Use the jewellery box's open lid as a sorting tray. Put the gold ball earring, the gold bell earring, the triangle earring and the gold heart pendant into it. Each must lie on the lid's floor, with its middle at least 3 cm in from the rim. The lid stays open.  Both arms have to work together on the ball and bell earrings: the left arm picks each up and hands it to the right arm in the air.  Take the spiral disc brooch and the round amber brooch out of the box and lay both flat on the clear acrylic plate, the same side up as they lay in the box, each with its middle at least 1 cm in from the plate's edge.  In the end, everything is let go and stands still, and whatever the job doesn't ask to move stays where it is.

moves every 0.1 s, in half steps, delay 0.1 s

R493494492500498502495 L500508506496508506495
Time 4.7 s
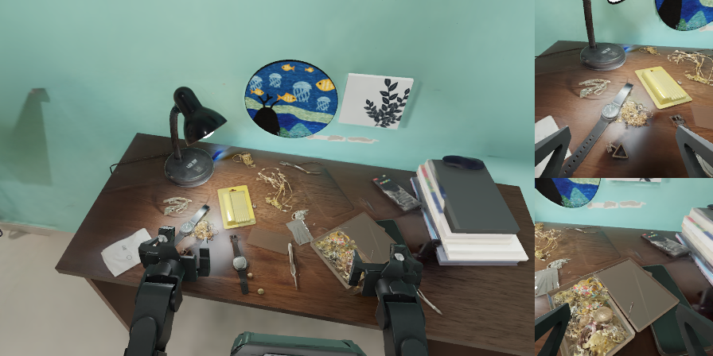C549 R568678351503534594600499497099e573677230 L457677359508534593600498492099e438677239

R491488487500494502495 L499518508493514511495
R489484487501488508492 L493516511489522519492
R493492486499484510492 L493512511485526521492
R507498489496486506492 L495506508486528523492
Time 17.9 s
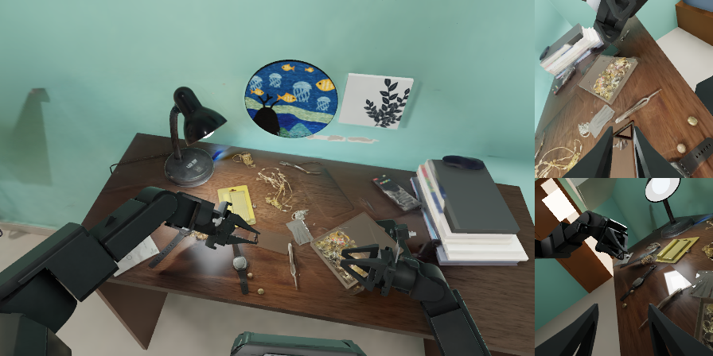C549 R544669344404501529525555579046e606660259 L501670354591540489469548418019e407633308

R441502522499482512500 L573498477500514466500
R459504517496490506500 L551502478499510480500
R463502515496494504500 L545504481499508484500
R467500512498494504500 L545496483500510478500
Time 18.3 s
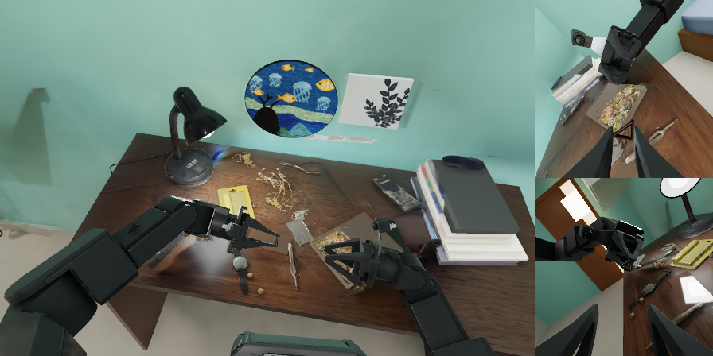C549 R536670346402496520514557581046e602661267 L511669352596522483473555421019e413637310

R459496515500494506500 L551498482498510478500
R467492512500496504500 L543504479497508488500
R475496510 L531504484497506492500
R481496509 L527500486499504492500
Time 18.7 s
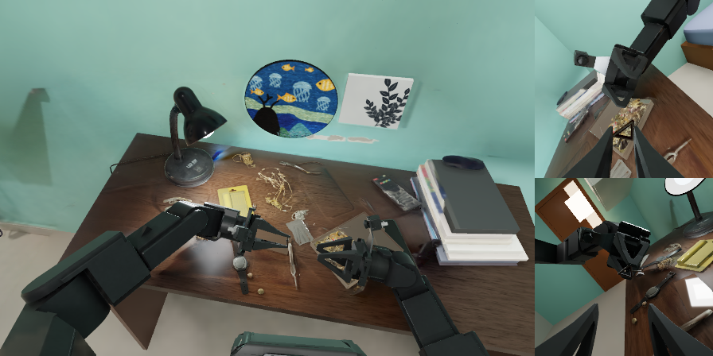C549 R532670347402495518512558581046e600661270 L517668351597511479476558422019e418639311

R481494509 L533500486500504494500
R479494510 L531498482500506494500
R477494510500502502500 L529498484500504494500
R475494510 L527500486500504494500
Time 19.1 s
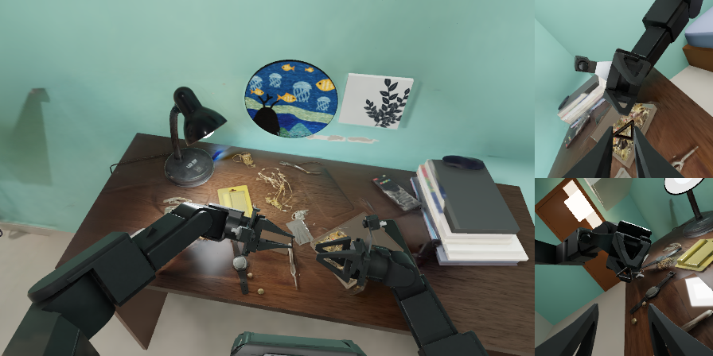C549 R532670347402495518512559580046e599661270 L519667351597509478477559423019e419640312

R474490506 L527498484498504494500
R480490505 L527500484498504494500
R484492507502502502500 L523498484500504494500
R486492507 L521500486
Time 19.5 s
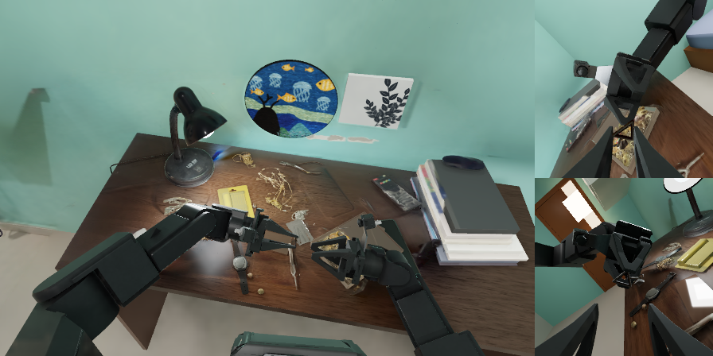C549 R529670348402496519513559580046e598662270 L521667351597507478478560423019e421640312

R484492503 L517500487
R486494501 L515500487
R486496501 L515500485
R488496501 L515500487
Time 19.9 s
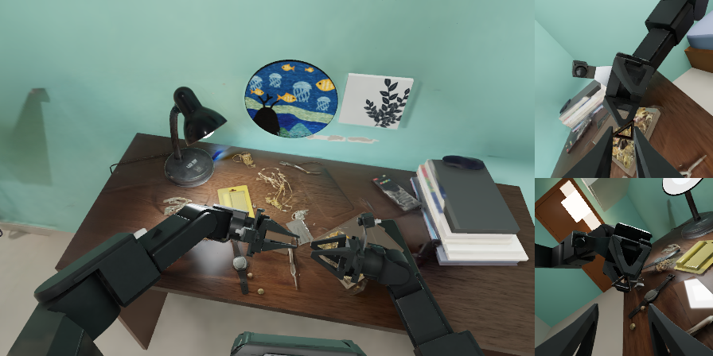C549 R529670348402495520513558580046e597662270 L522667350597507477478560423019e421641312

R488498501 L513500487
R490498501 L509498491
R496500500 L504498496
hold
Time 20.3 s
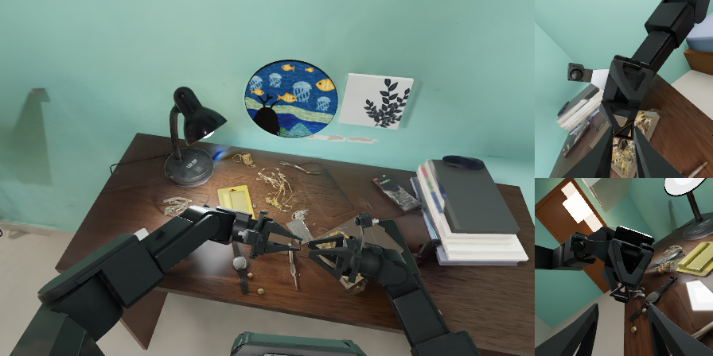C549 R528669348402494519513558580046e596663270 L523667349597506476478560423019e422641312

hold
R490500505500502500500
R484498507498504500500
R480494505
R486494501502502500500
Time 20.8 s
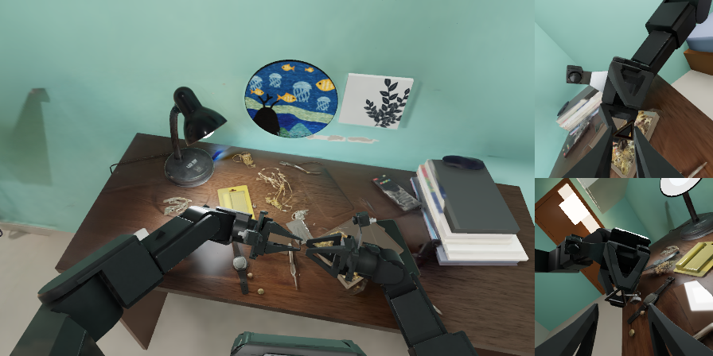C549 R525669349402495521514559579046e595664270 L523667349597506476478560423019e422641312

R490496505
R488496505500504500500
R488496505
R490492501
